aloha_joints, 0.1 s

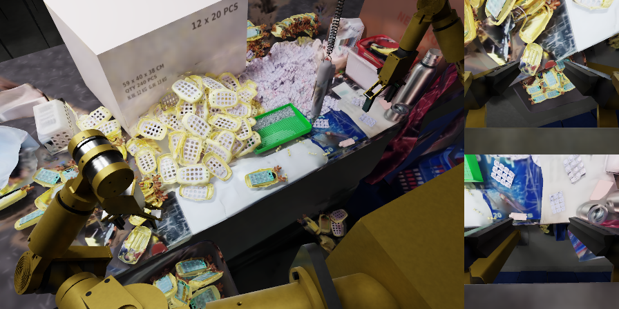R joints -48 41 86 -99 58 134 28, 424 -453 136, -2 2 -100, 3 -100 -2, 91. L joints 29 53 -52 -114 -76 129 -51, 369 431 141, 4 1 -100, -43 -90 -3, 77. Camera -33 356 927, 52 -26 -81, -46 -89 0
[0.506, 0.920, -0.900, -1.997, -1.326, 2.256, -0.885, 0.85, -0.843, 0.718, 1.496, -1.730, 1.017, 2.347, 0.483, 1.00]

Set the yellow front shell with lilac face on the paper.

[0.432, 1.060, -0.733, -1.944, -1.263, 2.220, -0.559, 0.85, -0.850, 0.710, 1.502, -1.735, 1.024, 2.348, 0.482, 1.00]
